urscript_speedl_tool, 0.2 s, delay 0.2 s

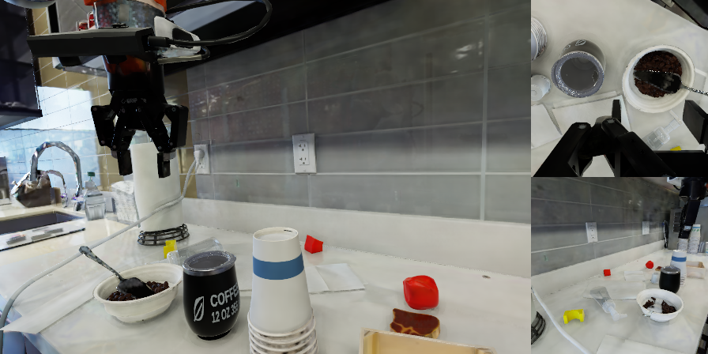R -184 20 424, -6 99 13, -98 -9 20, 62. Camera 283, -1 9 100, 100 6 0

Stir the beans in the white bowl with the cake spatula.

speedl(in_tool([-0.136, 0.164, 0.061, 0.34, 0.48, -0.93]), a=5)
rq_move(77)
